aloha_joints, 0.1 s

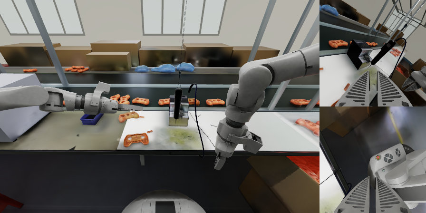R joints 54 -54 -138 -128 -85 63 1, 214 -226 61, 0 0 -100, -91 42 0, 13. L joints -21 82 108 -103 -98 21 -37, 418 126 221, 37 -85 -38, -67 -53 52, 20. Base. Camera -117 27 579, 84 -1 -54, -1 -100 0
[-0.358, 1.423, 1.893, -1.805, -1.702, 0.364, -0.639, 0.17, 0.937, -0.934, -2.408, -2.239, -1.486, 1.099, 0.014, 0.11, 0.000, 0.000, 0.000]

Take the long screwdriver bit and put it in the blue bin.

[-0.358, 1.423, 1.893, -1.805, -1.702, 0.364, -0.639, 0.17, 0.937, -0.934, -2.408, -2.239, -1.486, 1.099, 0.014, 0.11, 0.010, -0.003, -0.001]
